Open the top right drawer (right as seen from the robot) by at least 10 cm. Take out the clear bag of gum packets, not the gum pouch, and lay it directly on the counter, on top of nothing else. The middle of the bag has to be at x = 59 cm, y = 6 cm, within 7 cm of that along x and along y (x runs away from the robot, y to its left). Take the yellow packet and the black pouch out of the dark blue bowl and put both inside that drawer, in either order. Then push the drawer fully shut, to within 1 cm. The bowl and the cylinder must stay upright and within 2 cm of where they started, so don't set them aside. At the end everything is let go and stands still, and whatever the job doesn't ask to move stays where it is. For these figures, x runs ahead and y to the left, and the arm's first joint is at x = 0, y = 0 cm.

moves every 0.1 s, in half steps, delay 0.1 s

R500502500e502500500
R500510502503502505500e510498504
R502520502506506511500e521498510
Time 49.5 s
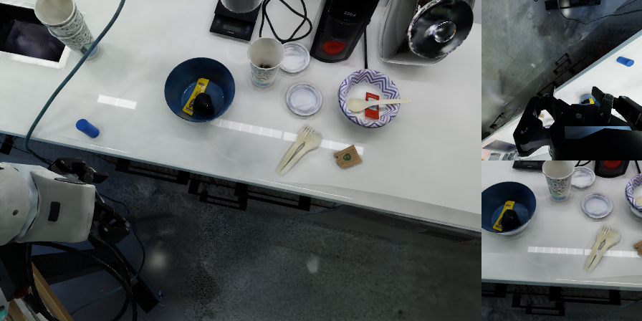C576 R442634269519597513440501580084e328535209

R503534507509510518500e536496516
R505546509512512524500e550496525
R508554514515514529500e565496534
R513562517518516534500e578498542
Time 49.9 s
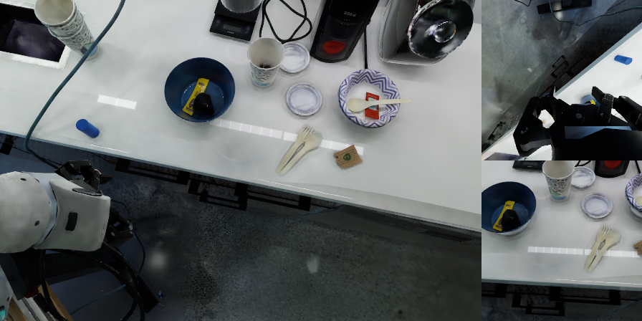C576 R441640269511598517447491584084e333535211

R517568519520518536500e589500550
R523574520522522538500e600506556
R529578521524524539500e607512563
R537582521524528539500e611518570
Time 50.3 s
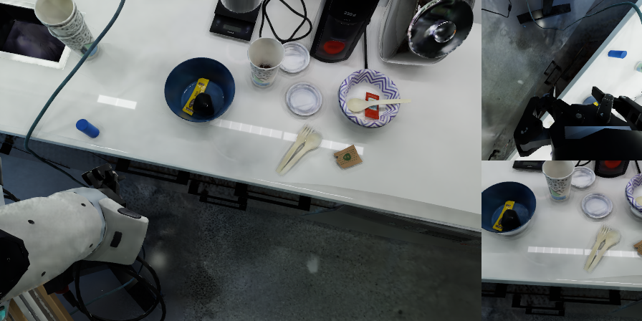C576 R442651271496596529462472588084e344535218

R546586518524530537500e614526577
R556588516525532533500e616536581
R568590508526536527500e615544585
R579590504524538523500e612554589
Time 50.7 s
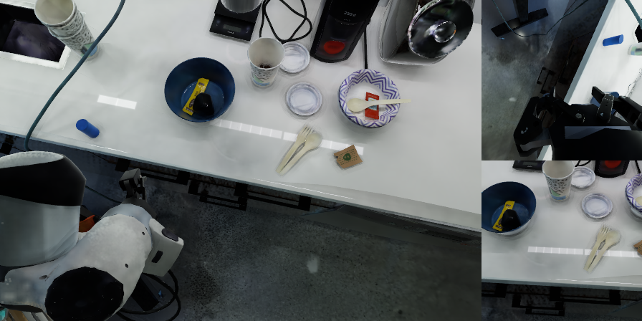C576 R447664273487589543485455588084e358539227

R589588500522538516500e606562592
R598586495521536510500e601570595
R608584489518536503500e595578594
R615580482515534497500e587584593
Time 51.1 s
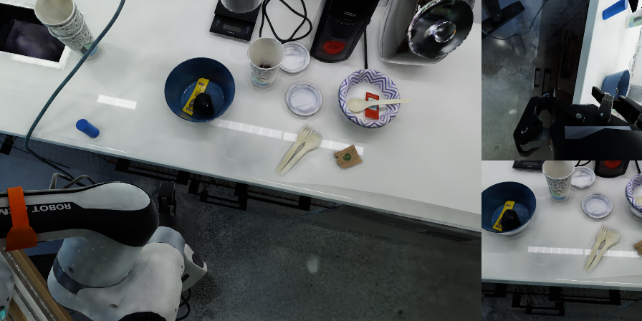C576 R459677271492582556508444583084e372547239

R620576475512532490500e580588589
R623568471509528483500e572592586
R624560467505526481500e563594582
R622550467504522476500e555594577
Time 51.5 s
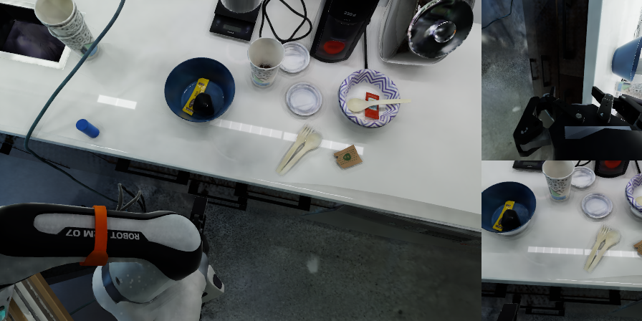C576 R476687266508579561520439576084e382558250

R617542468503518474500e546592571
R611532469501514474500e540590564
R603526471499510473500e533584557
R591518478498508475500e528578550
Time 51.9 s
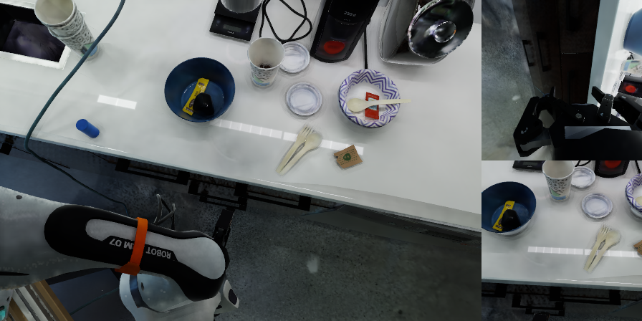C576 R491692260525576560521435573084e388569258

R578512481498504475500e521570542
R565508487498502479500e516558535
R552504491497500483500e512548526
R537502496498498487500e509534520
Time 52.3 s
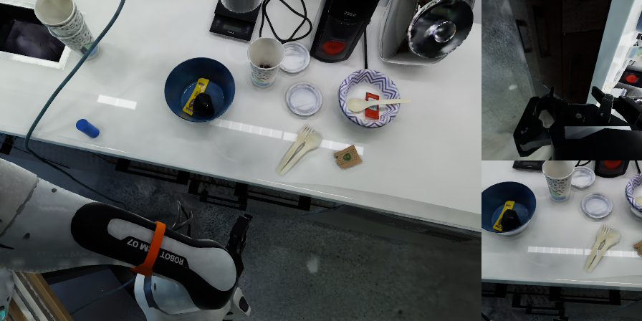C576 R501693257535573558518434573084e391577263

R524500502499498492500e504522513
R513498504499496494500
R509496506501496496500
R507494505
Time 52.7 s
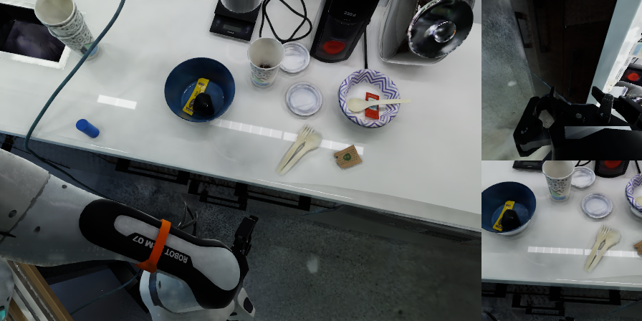C576 R503694256536573558516434573084e392580265

R507494505
R506498503
hold
hold
